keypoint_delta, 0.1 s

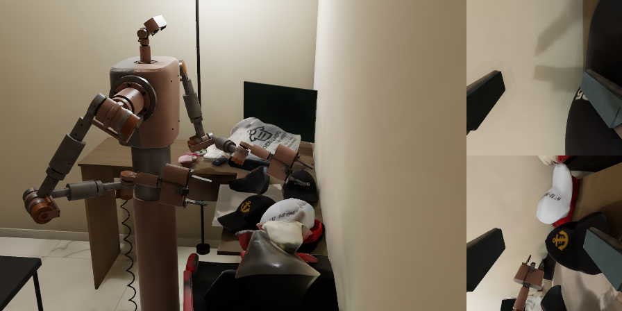R -98 711 1563, 98 17 -13, -19 98 -11, 78. L 307 765 1855, 88 35 -34, -32 94 12, 78. Camera 873, 0 34 94, 100 0 0

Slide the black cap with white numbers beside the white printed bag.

R500500502502496500499504500 L501500512498506502503498500
